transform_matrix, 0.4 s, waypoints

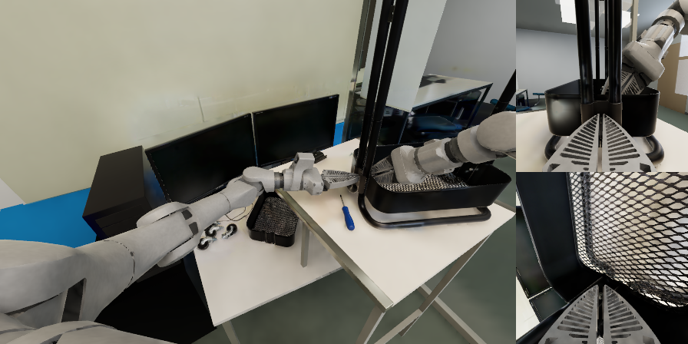R 645 -173 107, 51 48 -71, -74 -17 -65, 7. L 642 -128 104, 22 -97 -7, -98 -22 0, 3. Base. Head 13 36. Camera 46 35 548, 79 22 -58, 20 -98 -9
right matrix: 0.427 -0.745 0.513 0.645 -0.863 -0.166 0.477 -0.173 -0.270 -0.646 -0.714 0.107; gripper: 0.007
left matrix: 0.012 -0.976 0.219 0.642 -0.072 -0.219 -0.973 -0.128 0.997 -0.004 -0.073 0.104; gripper: 0.003
base: 0.000 0.000 0.000
head: 0.222 0.633

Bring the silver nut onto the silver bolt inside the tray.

right matrix: 0.397 -0.811 0.430 0.647 -0.870 -0.182 0.459 -0.172 -0.294 -0.556 -0.778 0.107; gripper: 0.003
left matrix: 0.012 -0.976 0.218 0.641 -0.071 -0.219 -0.973 -0.127 0.997 -0.004 -0.072 0.105
head: 0.224 0.634
